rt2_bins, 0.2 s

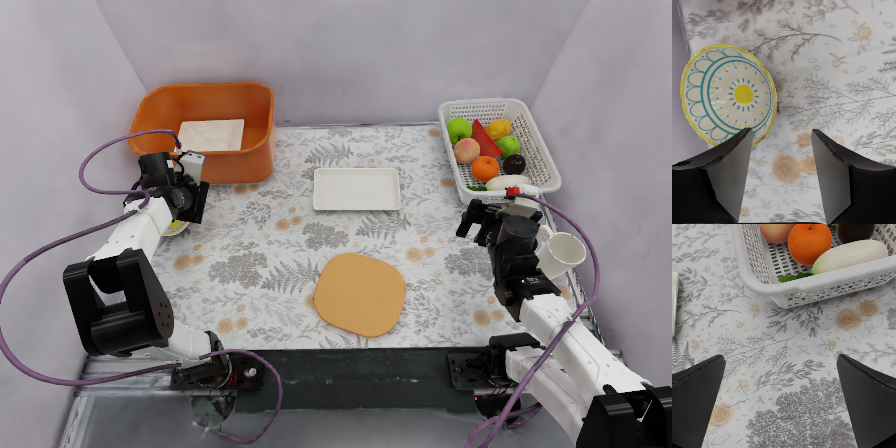R 310 -309 143, 94 -16 -30, -19 -98 -9, 91. L 366 412 111, 61 14 -78, -11 -96 -26, 50. Camera -128 24 852, 52 2 -86, 0 -100 -2

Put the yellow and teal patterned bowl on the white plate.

0 128 128 128 128 128 128 2 129 132 130 132 136 126 117
